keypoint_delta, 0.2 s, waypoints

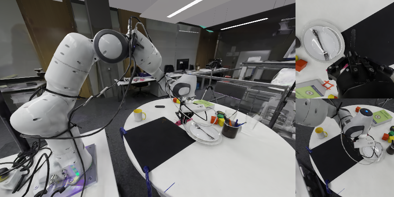R 244 430 601, 0 100 2, -100 0 -4, 14. Camera 538, -1 37 93, 100 3 0

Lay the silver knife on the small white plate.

R567514486486500496514500494
